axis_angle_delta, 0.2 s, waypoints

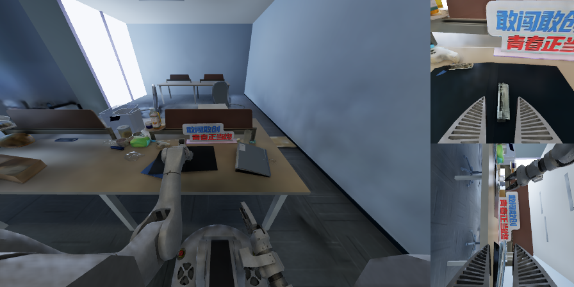R 212 -113 44, 97 26 0, 0 0 100, 42. L 589 233 78, 78 9 -62, 12 -99 0, 55. Base. Camera -113 23 636, 84 0 -55, 0 -100 0

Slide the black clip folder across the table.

right position: 0.0 0.0 0.0; rotation: 0.87 0.03 0.49 0.1; gripper: 4.3
left position: 0.0 0.0 -0.1; rotation: -0.83 0.53 -0.16 0.2; gripper: 5.7
base: 0.0 0.0 0.0
